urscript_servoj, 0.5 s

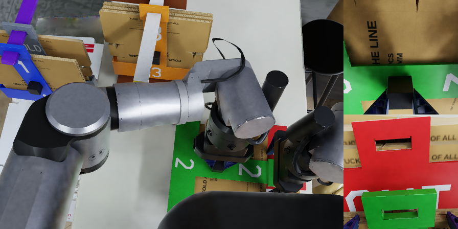R joints -45 -66 54 -121 -68 74 68, 283 -187 91, 0 8 -100, -100 10 0, 95. L joints -89 15 -78 -71 90 82 18, 295 -65 112, -15 1 -99, -6 -100 0, 26. Camera 121 38 891, 36 1 -93, 3 -100 0
servoj([-0.7907, -1.1579, 0.9466, -2.1068, -1.1809, 1.2982, 1.1854]) # right
rq_move(21) # right
servoj([-1.5454, 0.2578, -1.3699, -1.2352, 1.5724, 1.4344, 0.3131]) # left
rq_move(191) # left

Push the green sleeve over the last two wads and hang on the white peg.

servoj([-0.7950, -1.1337, 0.9399, -2.1177, -1.1854, 1.2824, 1.1920]) # right
servoj([-1.5446, 0.2519, -1.3522, -1.2390, 1.5779, 1.4145, 0.3226]) # left
rq_move(234) # left
